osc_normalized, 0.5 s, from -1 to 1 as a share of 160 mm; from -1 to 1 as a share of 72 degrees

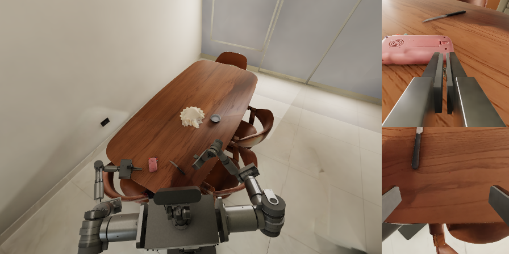R 430 -97 179, 26 29 -92, 74 -67 0, 79. L 462 370 65, 7 -93 -36, -99 -9 4, 2. Camera -106 -49 1295, 62 -2 -78, -6 -100 -3

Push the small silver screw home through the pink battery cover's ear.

[0.000, 0.000, 0.000, 0.000, 0.000, 0.000, -1.00, 0.009, -0.081, -0.021, -0.028, -0.017, -0.006, 1.00]
